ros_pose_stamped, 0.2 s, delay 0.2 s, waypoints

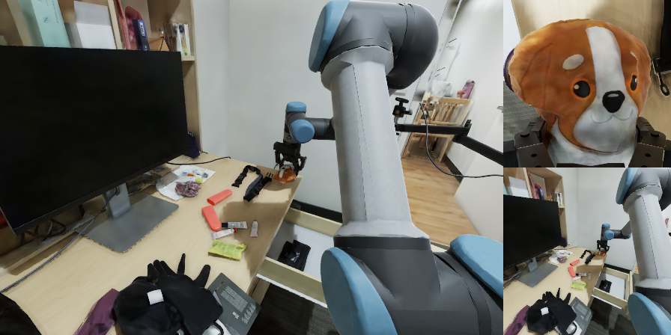R 599 407 57, 10 0 -100, 14 99 1, 56. Camera -303 222 533, 82 33 -46, 40 -92 6
pose: {position: {x: 0.5994, y: 0.4072, z: 0.0573}, orientation: {x: 0.072, y: 0.996, z: 0.002, w: 0.049}}
gripper: {position: 0.0559}

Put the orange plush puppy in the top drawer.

pose: {position: {x: 0.5159, y: 0.3027, z: 0.0899}, orientation: {x: 0.072, y: 0.996, z: 0.005, w: 0.051}}
gripper: {position: 0.0158}
